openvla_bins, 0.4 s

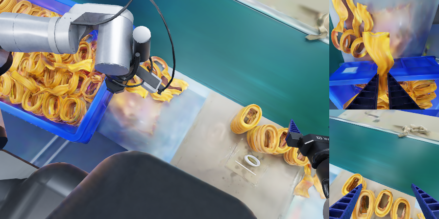R 403 42 667, 13 -61 78, 99 14 -5, 103. L -124 -84 747, -6 21 98, -46 86 -21, 19. Camera 870, 0 -25 -97

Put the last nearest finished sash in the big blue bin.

128 128 128 128 128 128 255 99 104 133 129 121 101 0
